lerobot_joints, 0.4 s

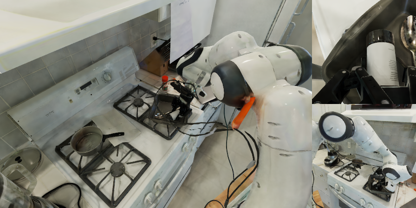R joints -5 29 -20 -110 44 110 48, 543 -90 60, -5 60 -80, 99 -8 -12, 46. Camera 75 339 786, 59 -38 -71, -55 -83 -1
{"j1.pos": -4.5, "j2.pos": 29.3, "j3.pos": -19.5, "j4.pos": -110.0, "j5.pos": 44.2, "j6.pos": 109.7, "j7.pos": 48.0, "grip.pos": 53}

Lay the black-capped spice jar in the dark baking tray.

{"j1.pos": -5.7, "j2.pos": 32.3, "j3.pos": -18.5, "j4.pos": -106.9, "j5.pos": 45.1, "j6.pos": 109.1, "j7.pos": 46.5, "grip.pos": 12}
